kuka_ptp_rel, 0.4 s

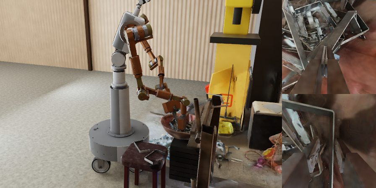R joints 128 -99 -73 -61 -11 71 31, 524 -296 477, 4 -7 -100, -44 -90 4, 20. L joints 25 111 8 -41 -22 41 -58, 481 -153 544, 30 -35 -89, -77 -64 -1, 0. Base. Head 0 60. Camera 186 -2071 1456, 0 94 -34, 100 0 0

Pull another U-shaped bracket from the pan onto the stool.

R: PTP_REL {A1 0.25, A2 1.34, A3 -2.04, A4 0.90, A5 1.52, A6 -0.24, A7 1.78}
R: GRIP(0.0)
